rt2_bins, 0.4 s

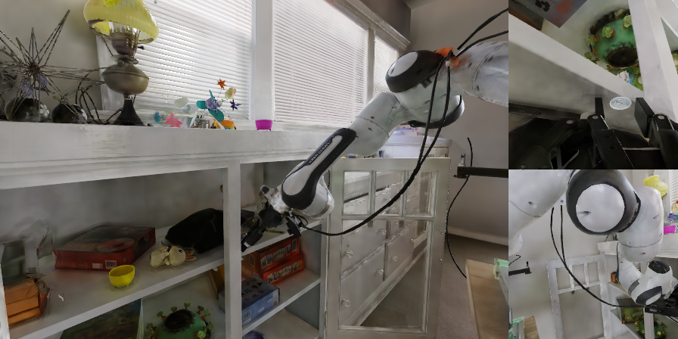R 706 -38 -375, 54 35 -76, -55 84 0, 36. Camera 193 559 -35, 61 -78 -11, -79 -61 -1

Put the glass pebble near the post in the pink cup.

0 130 129 128 128 127 127 255
